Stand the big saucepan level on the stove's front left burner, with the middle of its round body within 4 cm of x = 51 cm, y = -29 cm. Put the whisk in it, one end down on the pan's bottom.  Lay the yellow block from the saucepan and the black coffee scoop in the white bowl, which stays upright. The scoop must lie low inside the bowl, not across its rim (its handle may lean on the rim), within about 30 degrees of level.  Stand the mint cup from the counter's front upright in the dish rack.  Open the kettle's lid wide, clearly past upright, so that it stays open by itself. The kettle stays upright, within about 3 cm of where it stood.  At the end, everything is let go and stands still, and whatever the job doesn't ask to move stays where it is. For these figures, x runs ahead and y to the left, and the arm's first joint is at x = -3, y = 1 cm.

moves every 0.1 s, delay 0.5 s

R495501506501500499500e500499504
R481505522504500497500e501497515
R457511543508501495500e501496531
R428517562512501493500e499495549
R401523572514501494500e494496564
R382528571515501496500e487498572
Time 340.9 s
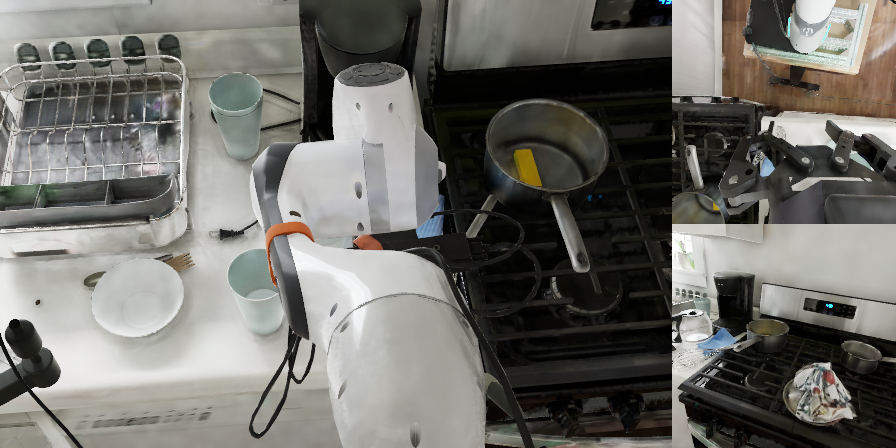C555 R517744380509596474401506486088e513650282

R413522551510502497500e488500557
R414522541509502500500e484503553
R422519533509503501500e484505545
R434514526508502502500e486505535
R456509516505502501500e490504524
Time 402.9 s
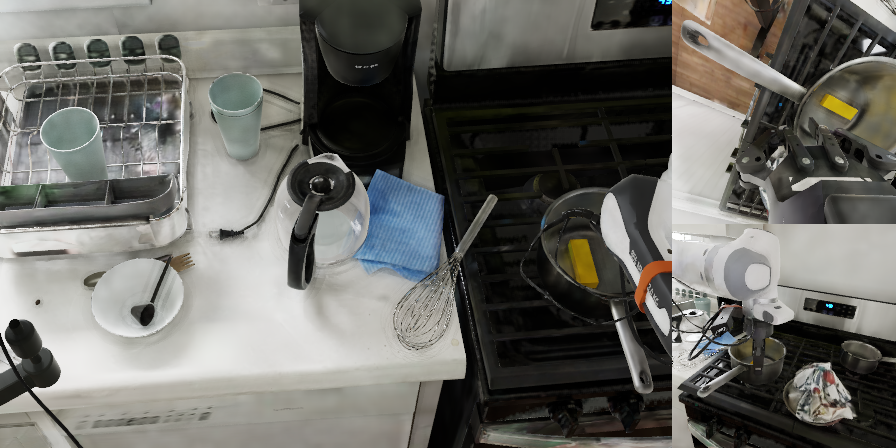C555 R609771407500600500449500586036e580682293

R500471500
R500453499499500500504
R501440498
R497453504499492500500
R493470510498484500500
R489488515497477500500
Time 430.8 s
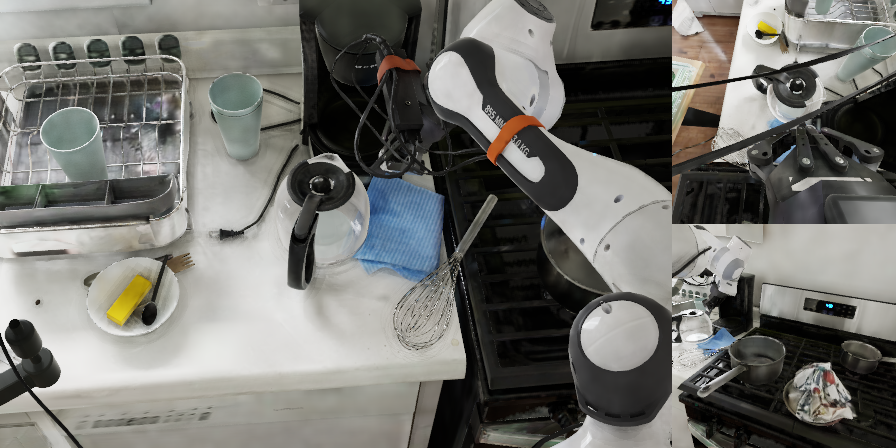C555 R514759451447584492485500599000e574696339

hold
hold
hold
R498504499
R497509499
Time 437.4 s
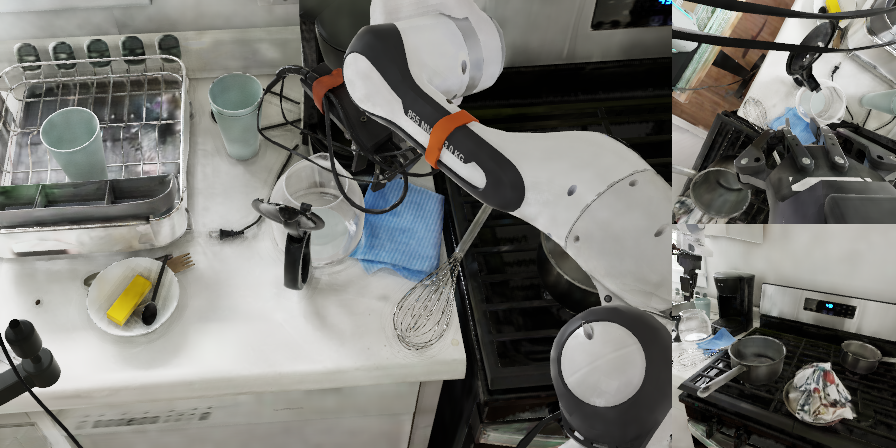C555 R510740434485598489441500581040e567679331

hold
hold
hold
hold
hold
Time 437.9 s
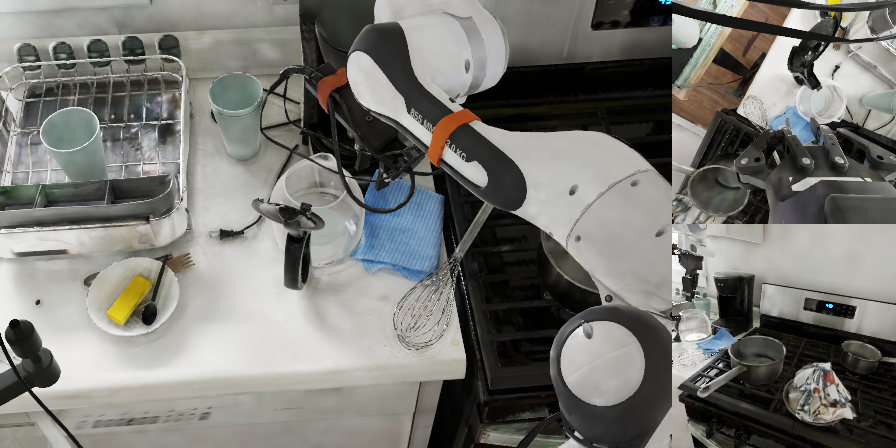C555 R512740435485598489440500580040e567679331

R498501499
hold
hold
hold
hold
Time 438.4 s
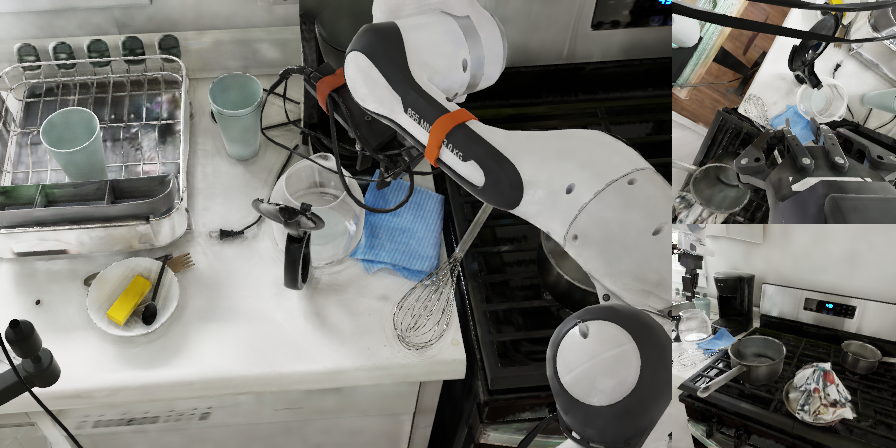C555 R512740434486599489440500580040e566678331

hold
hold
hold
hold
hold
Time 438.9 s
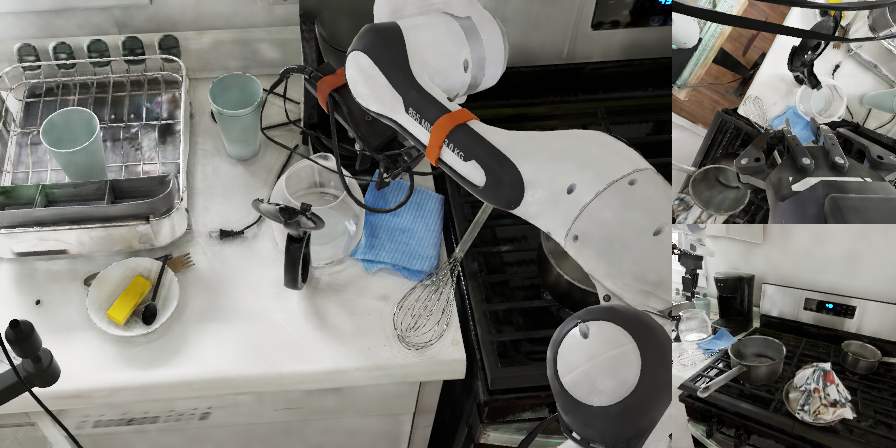C555 R512740434486598489440500580040e566678331

R502502502500499500500e499500502
R509511508501496500500e497499503
R520523516502493499500e495499505
R533536524503490499500e493498507
R547546529504487497500e491497509
R558550532505484496500e489497511
R567549532505482494500e487496512
R573543530506481492500e486495512
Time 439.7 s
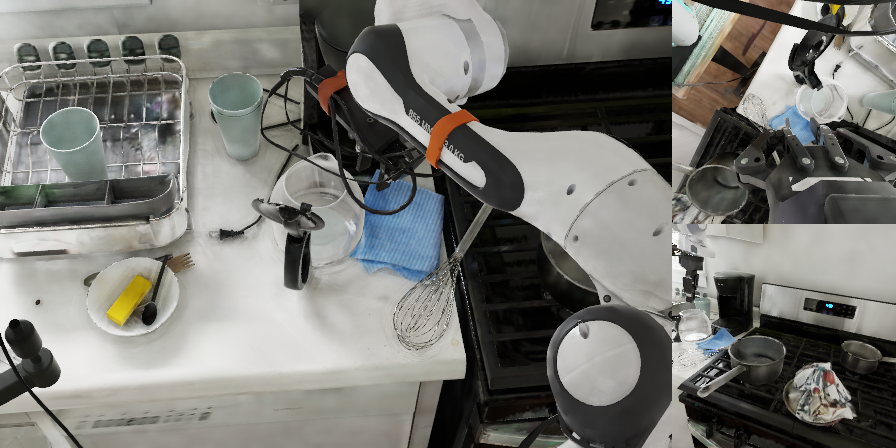C555 R513742435486598490439499579040e566678331

R573536526506482491500e485494511
R567527520505483490500e486494510
R554520514503485491500e487494509
R533513509501489493500e488496509
R511508505500492495500e490497509
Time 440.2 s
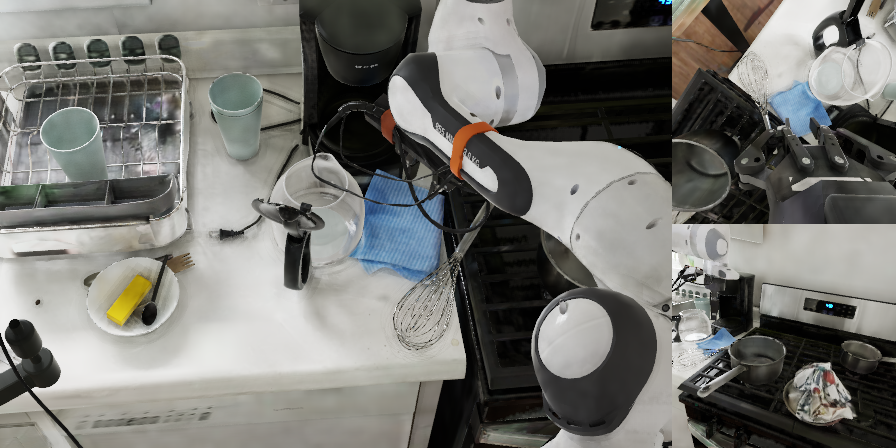C555 R537762446489599495425495566040e565677332

R495507503498495497500
R487507502498497498500
R485509501497497499500
R485510501497498500500
R485512500497498501500
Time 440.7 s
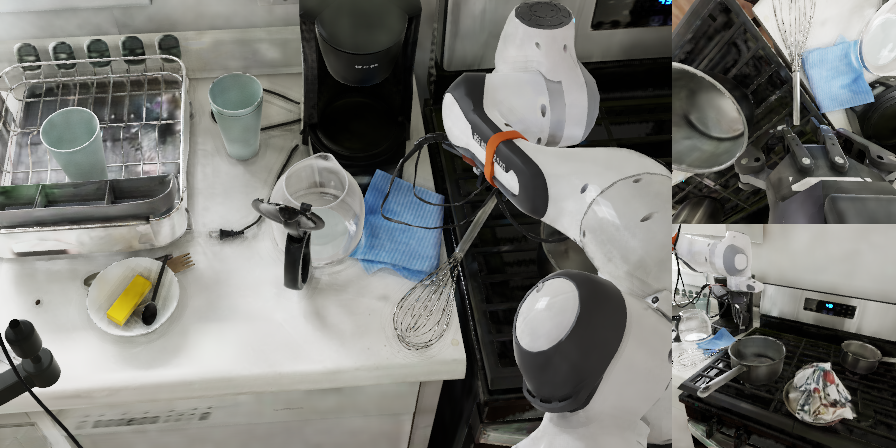C555 R561768451498600501416498555040e563676332

R487511500497498501500
R491508499
R495505499
R498503498
R499502499
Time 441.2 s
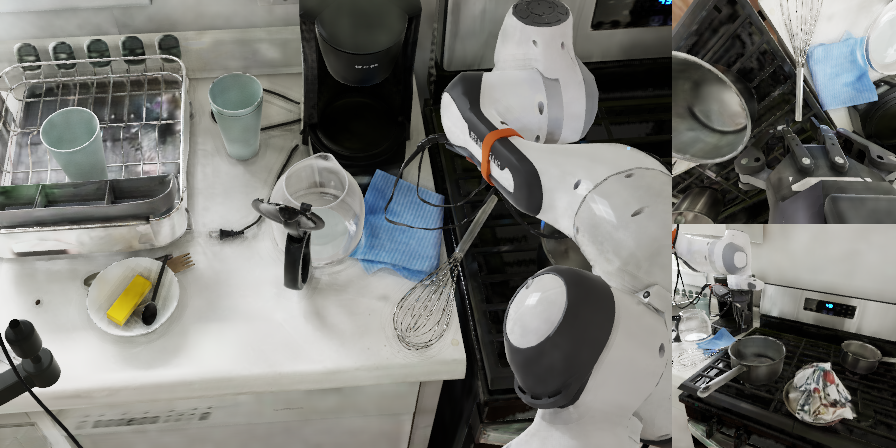C555 R561768452501600502415500552040e561675333

hold
hold
hold
hold
R499498501
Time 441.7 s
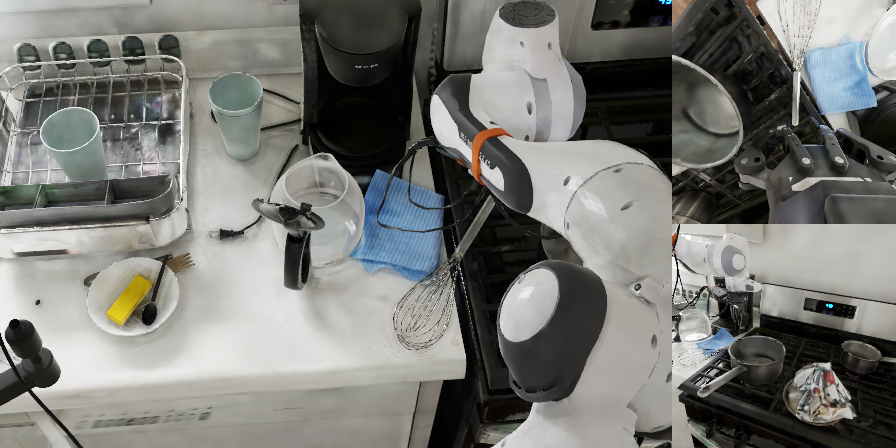C555 R559770451501600500414501551040e560675334

R499498501
hold
hold
hold
hold
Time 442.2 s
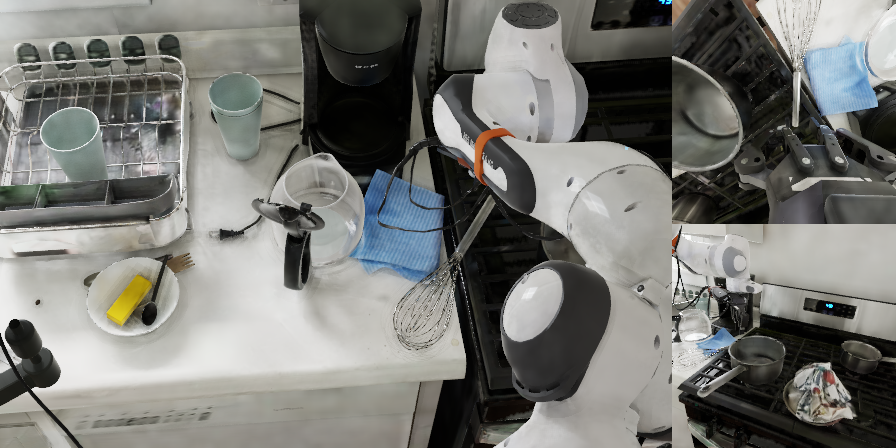C555 R559770451500600499414500551040e561676335

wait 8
R496509493
R492518486500501500500
R491528484
R491532487
R493529492
R496526496502502499500
R499522500502502499500
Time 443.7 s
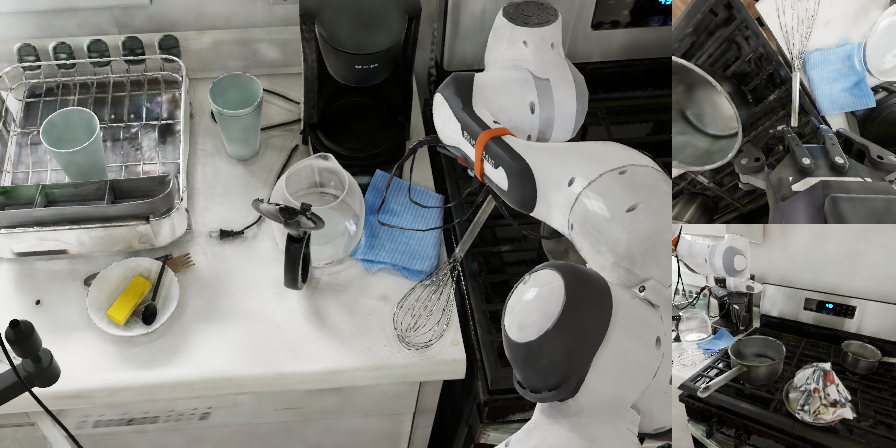C555 R558771450499600498414500551040e562676334

R500519501502502499500
R500516503503502499500
R500513504503502499500
R499512504502502499500
R499512503
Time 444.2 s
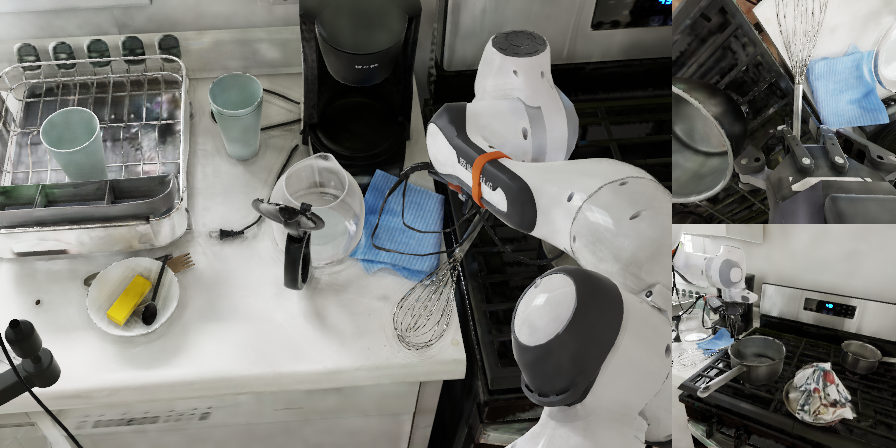C555 R555780446499600497414500551040e563677333

R499513504
R499513504
R498510505502501498500
R498507505502501498500
R498505505502501498500
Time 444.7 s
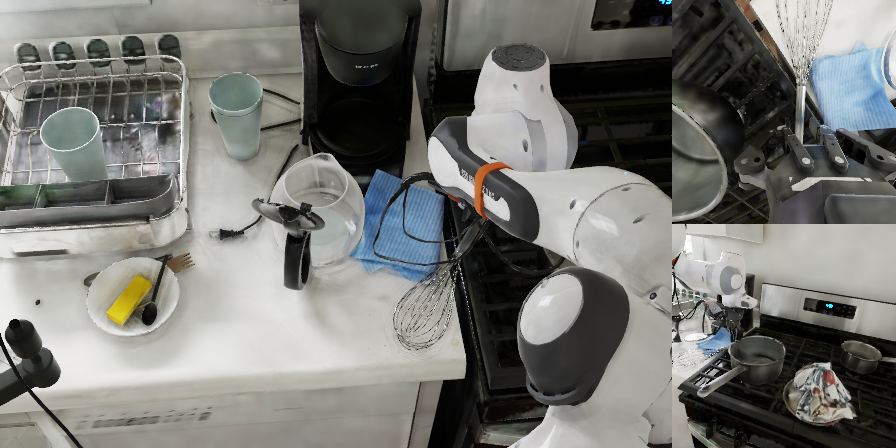C555 R556784446498600498414500551040e565679334

R499504505502501498500
R499504504502502498500
R500504503
R500502501
hold
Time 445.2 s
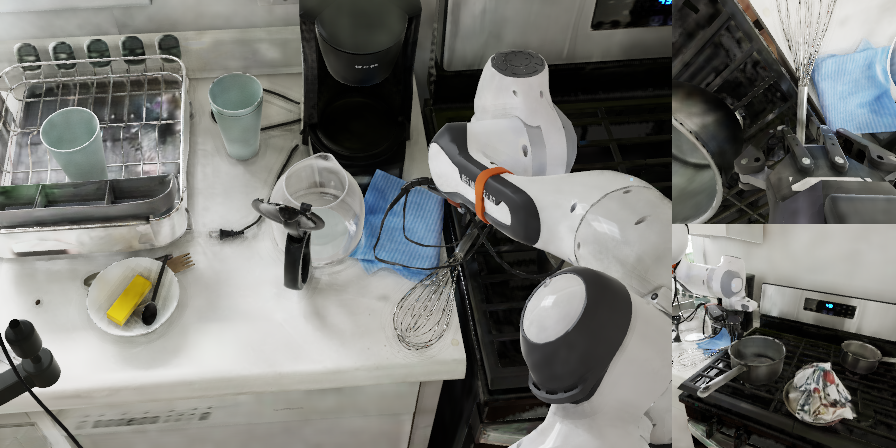C555 R556786446498600498414500551040e565680334

R502497498
R503496498
R502497497
R501498498
R500499498
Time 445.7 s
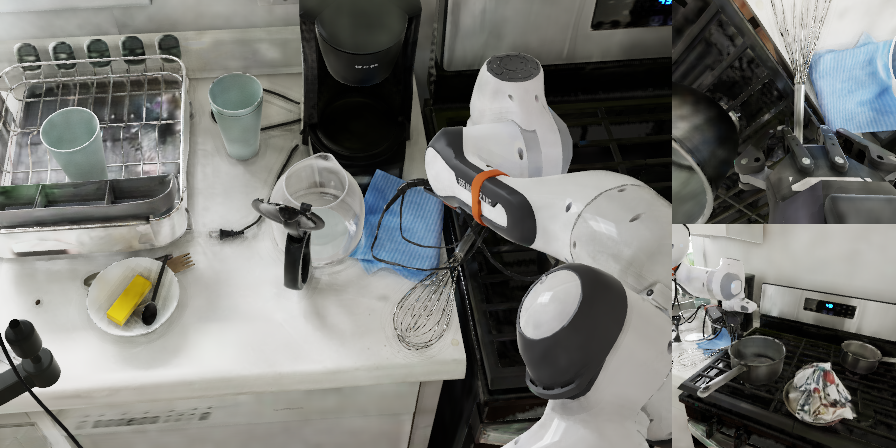C555 R555788447499600500415499552040e565680335

hold
hold
hold
hold
R499500500500500501460
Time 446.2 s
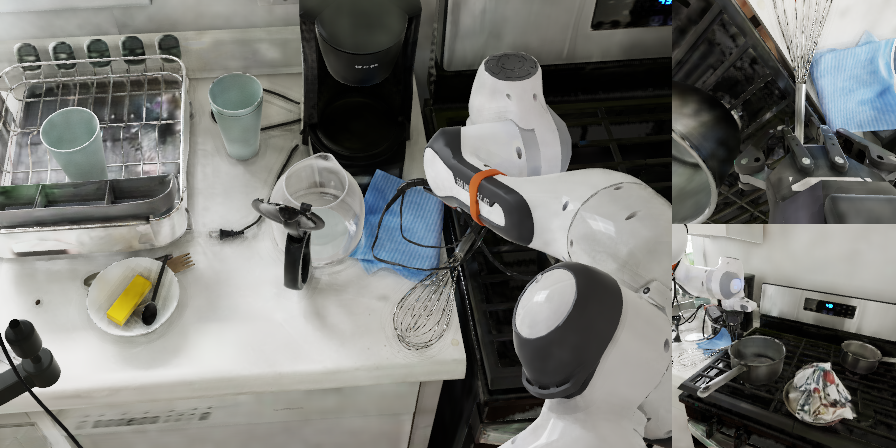C555 R556787447501600500415501552040e564679335

R499500500500500501460
R499500500500500501463
R499500500500500501473
R499500500500500501483
R499500500500500501485
R499500500500500501485
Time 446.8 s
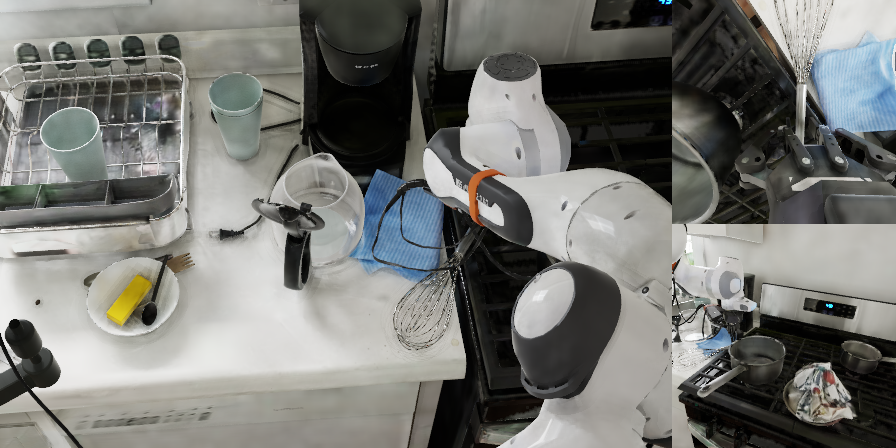C555 R556787447501600500415501552027e564678335

R499500500500500501485
hold
hold
hold
hold
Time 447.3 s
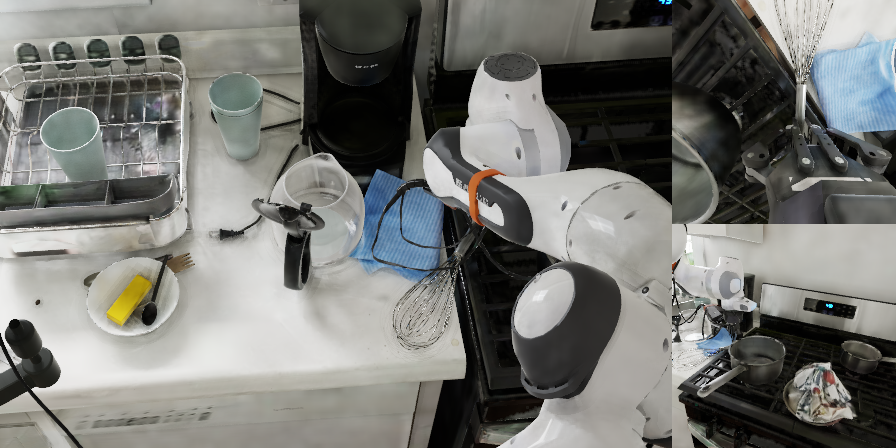C555 R556787447501600500415501553016e564678335

R500487501
R500473501
R500454501
R502439499
R504430499498498498490
R505426499498498497490
R505426501498498497490
R506427503498498497490
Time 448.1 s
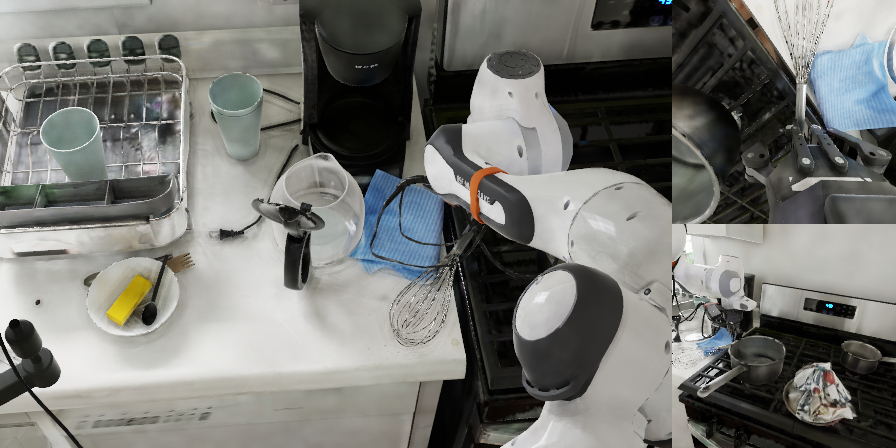C555 R554784448498600501416498554016e563677334

R506448501497498498490
R506468499497498499490
R506485497497499499490
R505494497
R504496497
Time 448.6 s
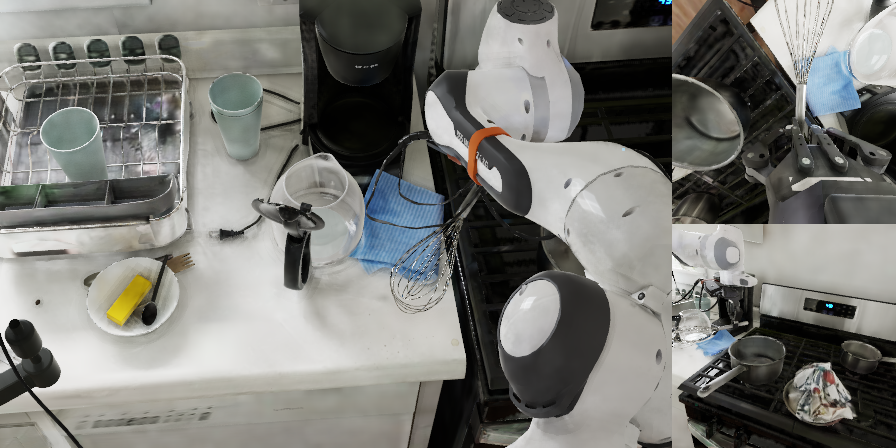C555 R554759450499600502415498553016e559671330

R504496498
R503496499
R502496501
R501498501
hold
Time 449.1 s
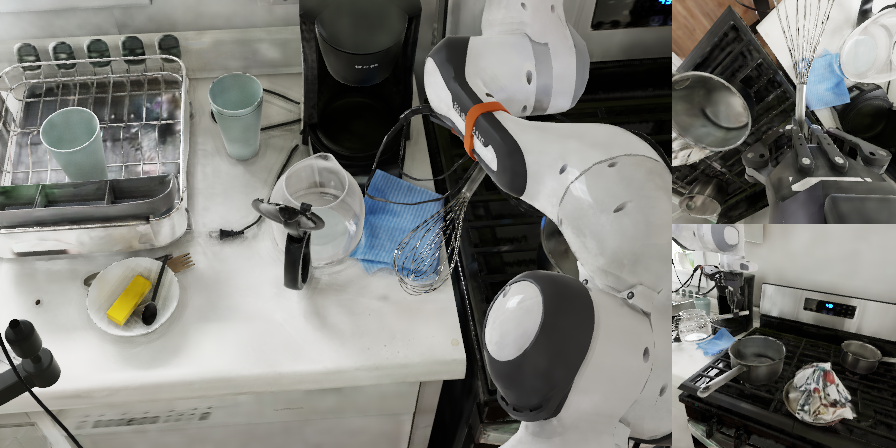C555 R555752449500600501415499553016e556669330

hold
hold
hold
hold
hold
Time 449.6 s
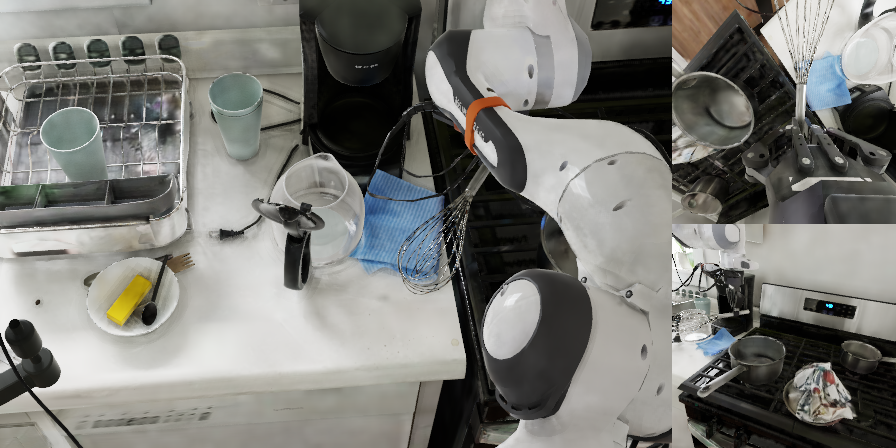C555 R556751449500600499415501553016e556669330

R513500507501493500490
R527498513502486500490
R526498513502488500490
R533499516502485500490
R537500519501483500490
R534501519501484500490
R537501522501482500490
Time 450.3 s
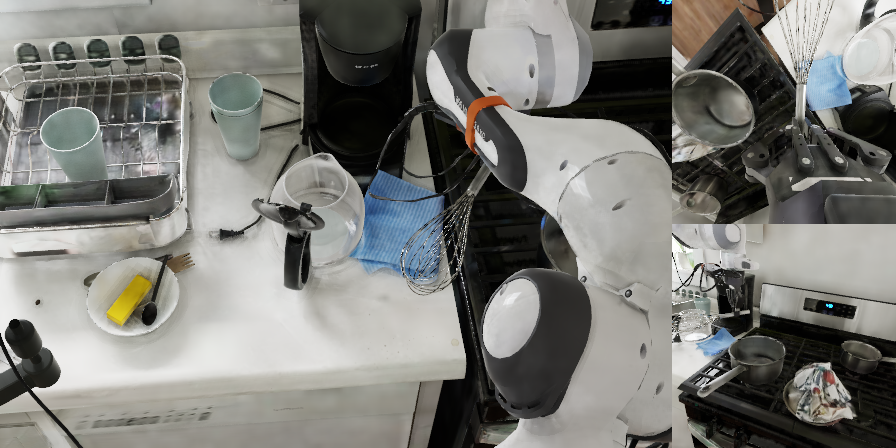C555 R558751450501600500412501548016e557670331

R539501524502481500490
R535501521502483500490
R538501522502483500490
R541501523502481500490
R537502521501483499490
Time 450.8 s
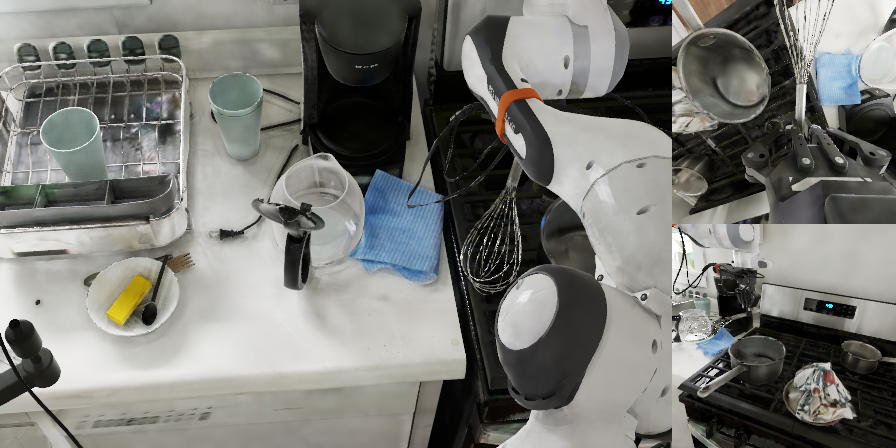C555 R570749454500600501405500530016e560675334

R537504521501483500490
R538507520502482500490
R532512516508486500490
R525517510513492500490
R517523503518497501490
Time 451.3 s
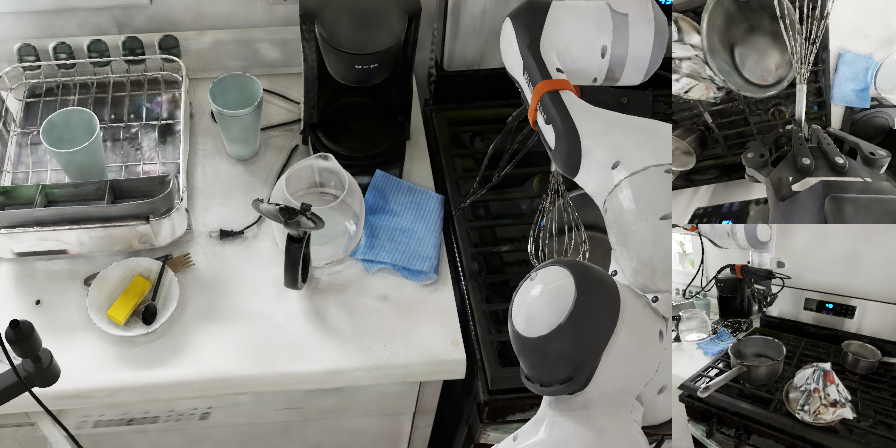C555 R583747460500600504400500507016e563682339

R510525495521498501490
R504524489520499501490
R500522487518499500490
R495517489513500500490
R492511492509500499490
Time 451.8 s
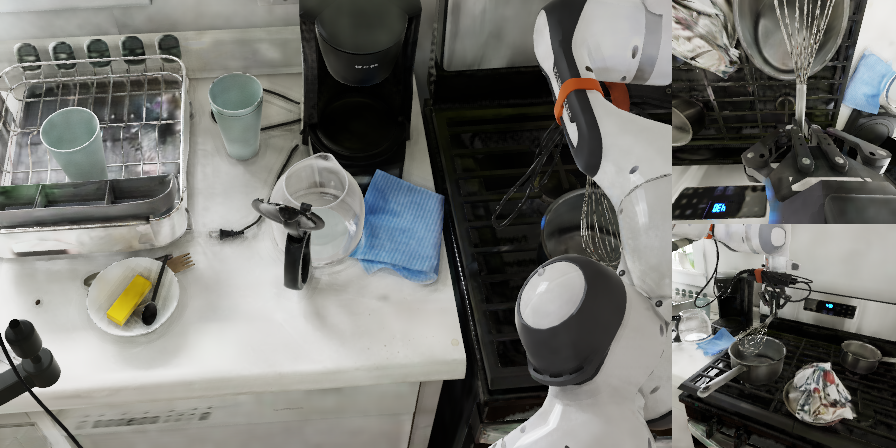C555 R593750466498599513400499491016e567687339

R491506496507501499490
R493503498506501499490
R495500499505502499490
R496500500505502499490
R496500500504502499525
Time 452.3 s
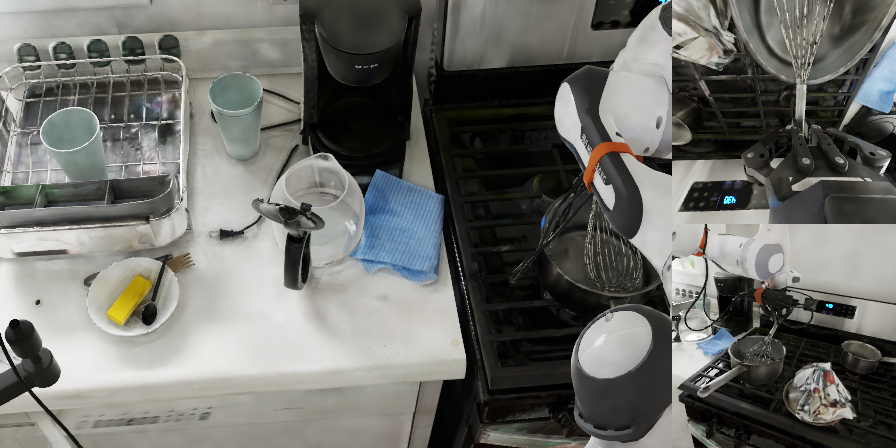C555 R596758463495595530401498489016e575686326

R496500501504502499525
R496500501504502499524
R497499501503503499516
R499499499503503499506
R499498499
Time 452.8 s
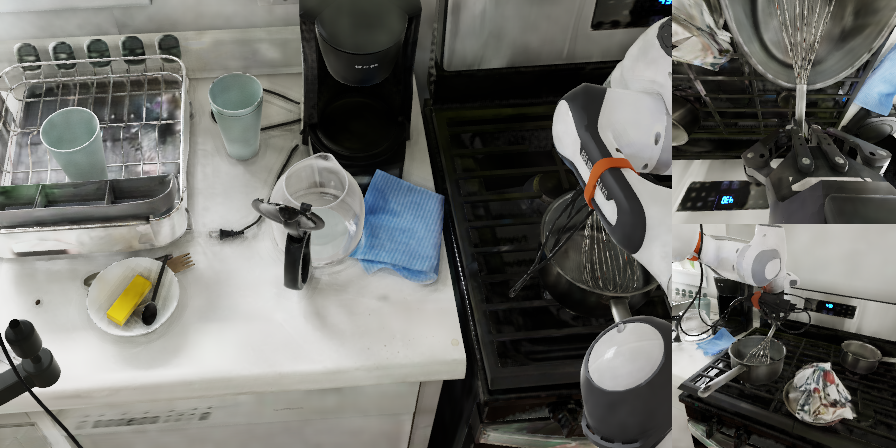C555 R595758462495594532401499488016e576685323

R500498499
hold
hold
hold
hold
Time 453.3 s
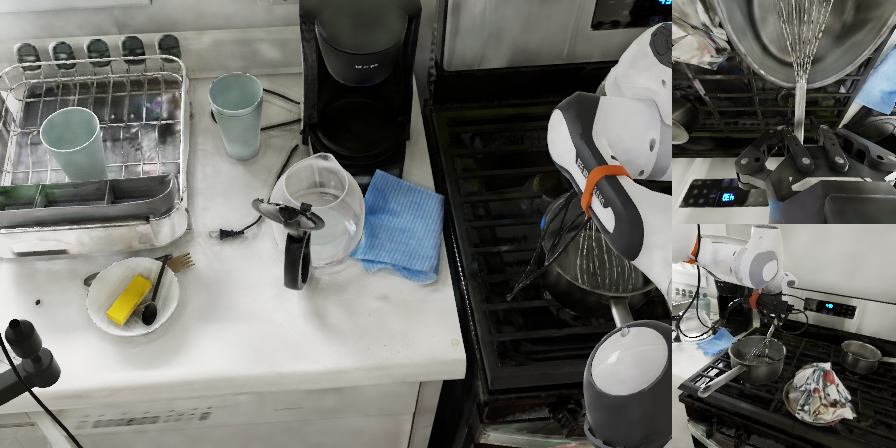C555 R594759463497593535400500490040e577685322

hold
R501489497499500500512
R502479493499500500512
R503464486499500500528
R504454479498500500519
R504447474497500500536
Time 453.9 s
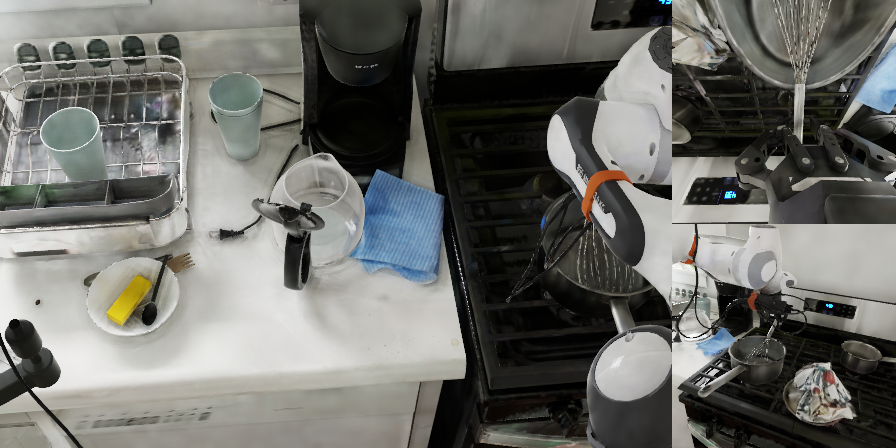C555 R594758462497593536400500491040e577685320

R503445471497499499527
R501461477497498499518
R500479483496498499508
R499494488496497499500
R499501491497497500500
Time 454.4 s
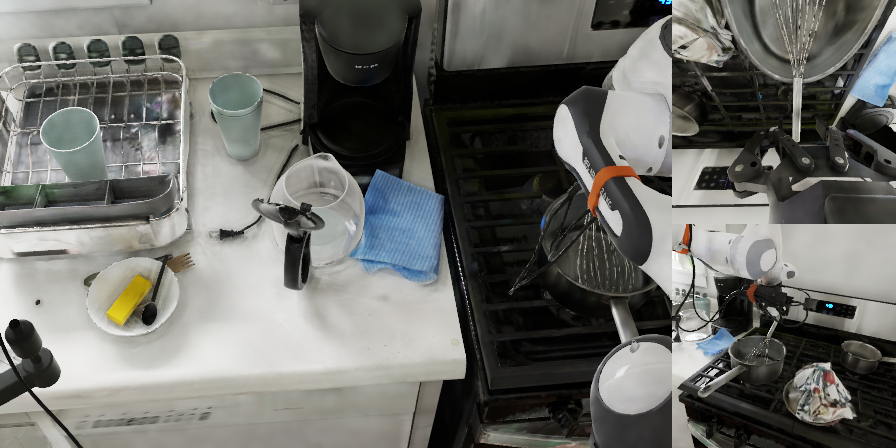C555 R595747460496592538400499492071e576682317

R500501492497497500500
R501500493497497500500
R502499494
R503498496
R503497498
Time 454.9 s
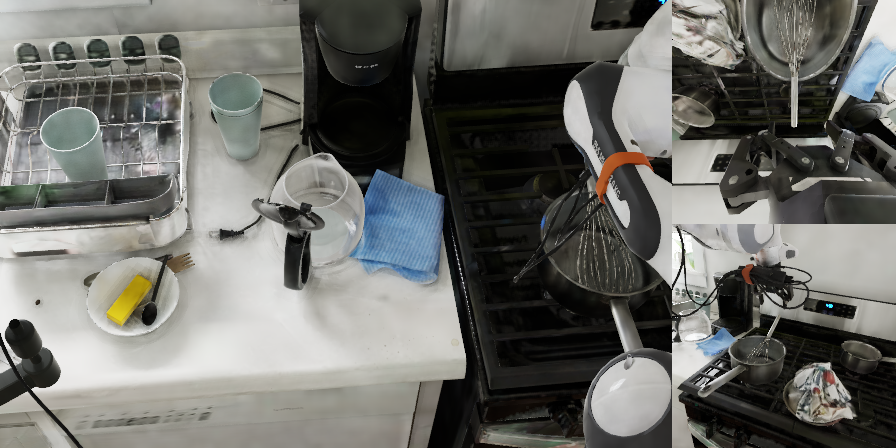C555 R595737456498593538400501493089e574678313

R503497499
R502498500
R501499501
hold
R500501502
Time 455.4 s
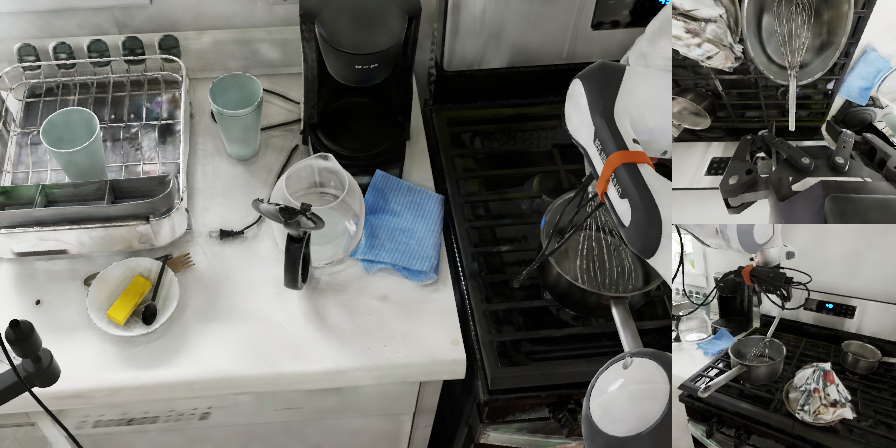C555 R595738454496593535401500490089e574677313

R500501502
R499501502
R499500502
R498500503
R498500502
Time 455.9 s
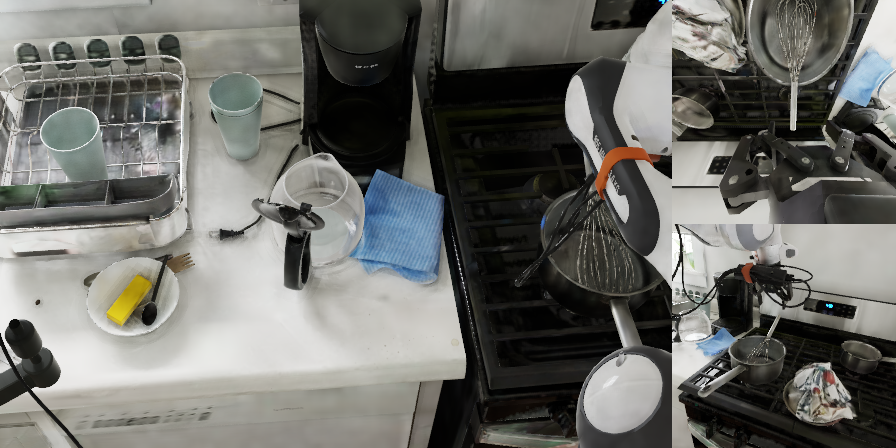C555 R596737454497594535400501490089e573676313

R499501502
hold
hold
hold
hold
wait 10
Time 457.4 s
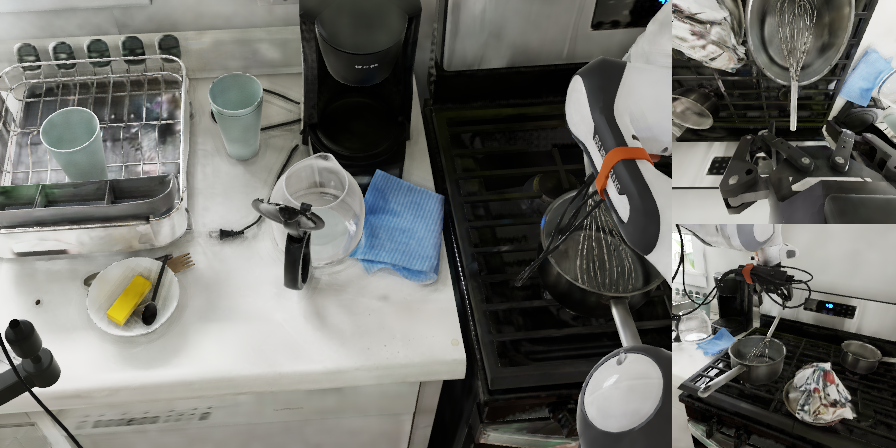C555 R595738454497594535401500490089e573677313

hold
hold
hold
hold
hold
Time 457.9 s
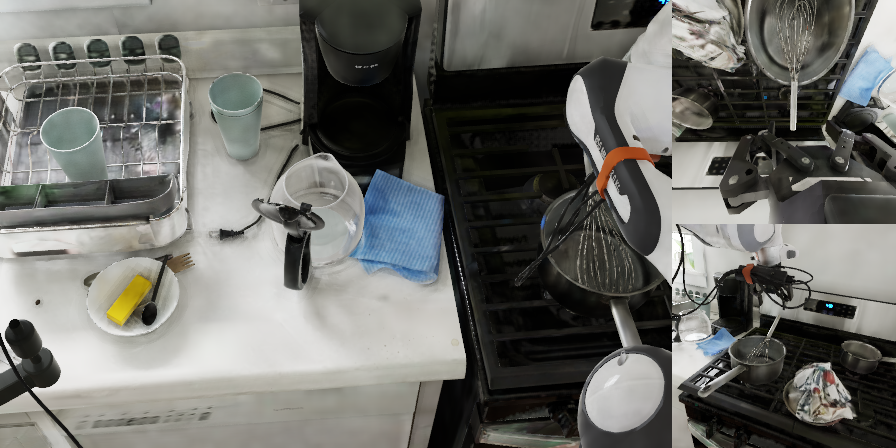C555 R595738454497594535401500490089e573677313

done
